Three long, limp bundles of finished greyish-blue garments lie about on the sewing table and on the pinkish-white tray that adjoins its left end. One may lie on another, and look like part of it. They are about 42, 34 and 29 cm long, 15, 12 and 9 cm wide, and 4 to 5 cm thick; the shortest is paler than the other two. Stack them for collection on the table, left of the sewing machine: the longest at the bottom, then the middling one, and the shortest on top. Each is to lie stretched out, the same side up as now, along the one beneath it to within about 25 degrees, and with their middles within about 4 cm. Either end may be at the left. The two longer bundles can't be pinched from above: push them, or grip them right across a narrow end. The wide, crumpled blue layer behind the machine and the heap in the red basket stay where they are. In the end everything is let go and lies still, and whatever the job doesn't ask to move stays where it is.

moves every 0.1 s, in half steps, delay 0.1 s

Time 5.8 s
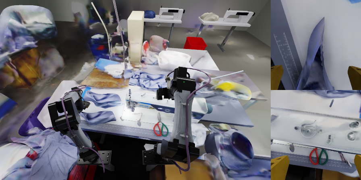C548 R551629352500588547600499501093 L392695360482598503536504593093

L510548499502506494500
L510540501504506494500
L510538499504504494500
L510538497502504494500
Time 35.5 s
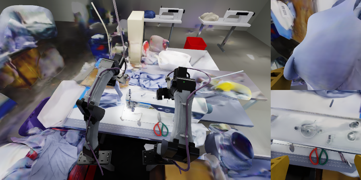C548 R551629352500588547600499501093 L455631393468580550490550414061

L450542527499468488490
L450556531493474490490
L454574535487480491490
L456584537483484491490
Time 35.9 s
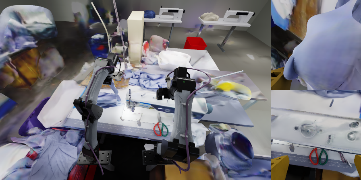C548 R551629352500588547600499501093 L445632396464580548504553415061

L446594536479488491490
L446596532475492492490
L446596530474498494490
L446598528471502490490
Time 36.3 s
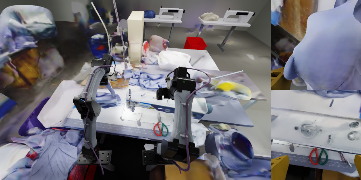C548 R551629352500588547600499501093 L434641400462584539512546412061

L445598524471506488490
L447596520473508484490
L449596513473510482490
L451602511473512480490
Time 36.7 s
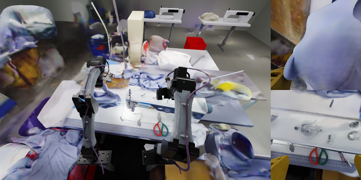C548 R551629352500588547600499501093 L423650403466589532515538409061

L452610507471512480490
L454618507468514478490
L454620505466514478490
L460614503468514476490
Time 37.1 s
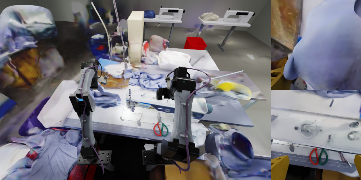C548 R551629352500588547600499501093 L412661405472593523515528405061

L478586499475512480490
L497584490474512478490
L507588485473510480490
L513590485472510478490
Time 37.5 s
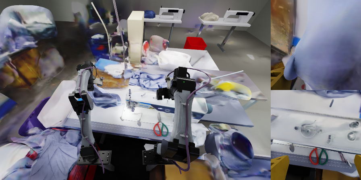C548 R551629352500588547600499501093 L404666407475594522514526404061

L513596483472508478490
L517596481472508476490
L525592480472508476490
L527592478470508476490
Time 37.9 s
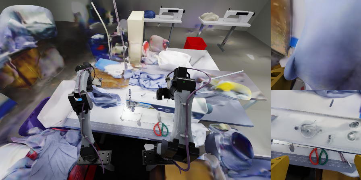C548 R551629352500588547600499501093 L401670407477595519514523404061

L527590478472508478490
L525582478474506478490
L524574476476506478490
L522570476477506480490
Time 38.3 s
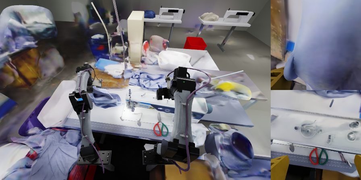C548 R551629352500588547600499501093 L402674408480596517514520403061

L524568476477506482490
L524564476477506482490
L524562476477506482490
L526560476479504483490
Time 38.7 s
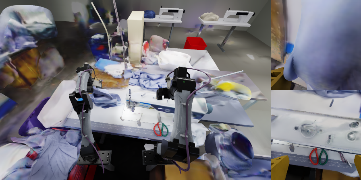C548 R551629352500588547600499501093 L402675408481597517513519403061

L526556476479504483490
L526548474479504483490
L524540476481504485490
L523522480487504489490
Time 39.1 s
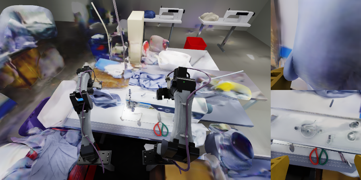C548 R551629352500588547600499501093 L402683406486599509514511402061

L515498491496502494490
L510494495
L504492498
L496492504
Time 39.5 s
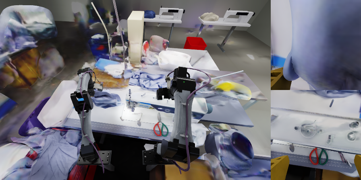C548 R551629352500588547600499501093 L405683404490599506513507401061

L492494507504500506490
L490494507504500506490
L490494507504500506490
L492494507504500506490
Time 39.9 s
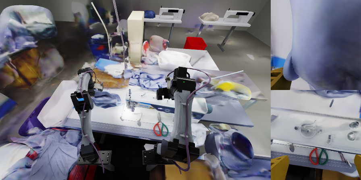C548 R551629352500588547600499501093 L405683404491599506513507401061

L492494507504498504490
L492494505504498504490
L492494505
L492496505
L494492504
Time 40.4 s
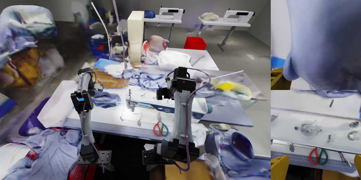C548 R551629352500588547600499501093 L405684404490599505512506401061

L494490506
L496492504
L496492504
L496492504
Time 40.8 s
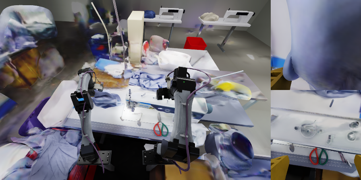C548 R551629352500588547600499501093 L405684404490599506512507401061

L496492502
L498494500
L498494500
L498494500
L500494500
L500494500
L500494500
L496492500502502500490
L492488503504504502490
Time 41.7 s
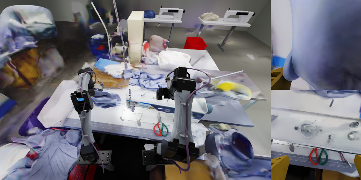C548 R551629352500588547600499501093 L405683405490599507512508401061

L488492505506508500490
L486494505506512498490
L482500501504516498490
L482506497500514498490
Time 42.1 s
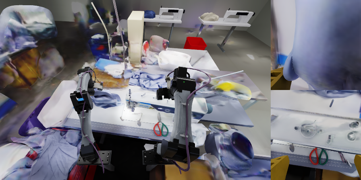C548 R551629352500588547600499501093 L404682406489599511509512401061

L487510493498510496490
L496508494498508496490
L501508492498506494490
L503508492498506494490
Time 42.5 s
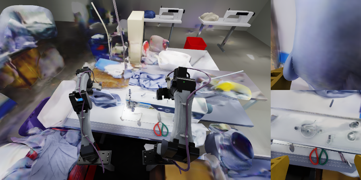C548 R551629352500588547600499501093 L402682407488599512507513401061

L503508490496506494490
L504504494498504494490
L504502496
L504502496
